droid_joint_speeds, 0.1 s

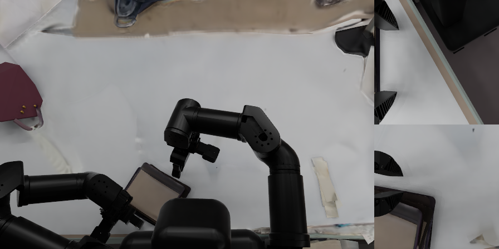R joints 79 -177 -72 -76 75 -72 -12, 353 46 44, -26 14 -96, -90 33 29, 26. L joints 59 117 32 -140 -47 -38 -51, 196 233 -7, 0 0 -100, 53 85 0, 94. Camera -18 -4 1198, 44 1 -90, -1 -100 -2

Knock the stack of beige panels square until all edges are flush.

[-0.12, 0.13, -0.02, -0.50, 0.30, 0.11, -0.08, 0.29, -0.09, -0.02, 0.01, 0.09, -0.23, -0.29, 0.22, 0.00]
